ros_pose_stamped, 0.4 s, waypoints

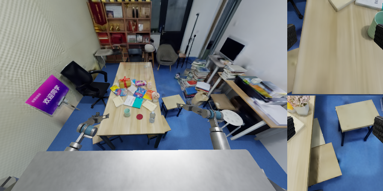R 631 -394 386, 75 1 -66, 1 -100 -1, 92. L 557 398 307, 71 1 -70, 3 -100 1, 92. Base. Camera 51 0 1121, 69 -1 -72, -1 -100 0
right_pose: {position: {x: 0.6311, y: -0.3942, z: 0.3858}, orientation: {x: -0.910, y: -0.002, z: -0.414, w: 0.006}}
right_gripper: {position: 0.0923}
left_pose: {position: {x: 0.5572, y: 0.3981, z: 0.3074}, orientation: {x: -0.923, y: -0.014, z: -0.385, w: 0.001}}
left_gripper: {position: 0.0919}
base: {forward: 0.0000, left: 0.0000, turn_left: 0.000}

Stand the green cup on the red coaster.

right_pose: {position: {x: 0.6310, y: -0.3940, z: 0.3857}, orientation: {x: -0.910, y: -0.002, z: -0.414, w: 0.006}}
left_pose: {position: {x: 0.5572, y: 0.3981, z: 0.3074}, orientation: {x: -0.923, y: -0.013, z: -0.385, w: 0.001}}
base: {forward: 0.0191, left: 0.0042, turn_left: 0.001}
